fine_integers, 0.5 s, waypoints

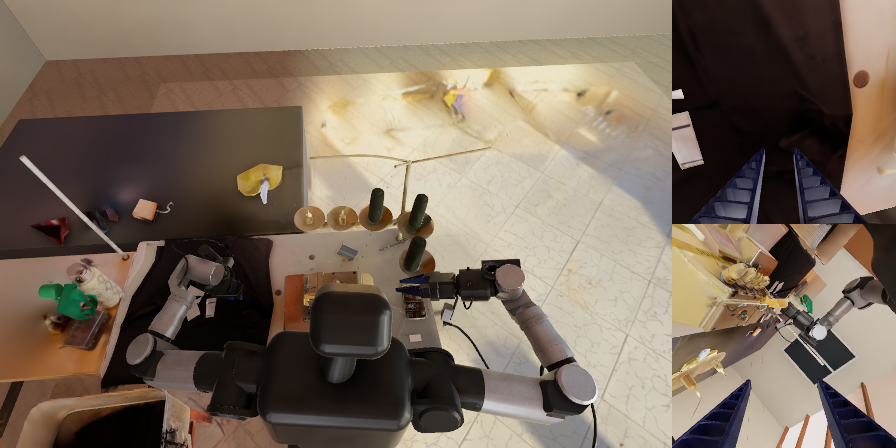R 274 -175 363, 5 92 -38, -70 30 65, 63. L 333 383 84, 14 -14 -98, 1 -99 14, 30. Camera -164 -14 1313, 56 3 -83, 4 -100 -1
27423,-17521,36270,-8271,21257,13960,6294,33295,38323,8425,29917,282,2144,2989

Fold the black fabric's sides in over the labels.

27422,-17523,36263,-8261,21263,13953,6356,32590,30471,7638,29285,1032,713,2958
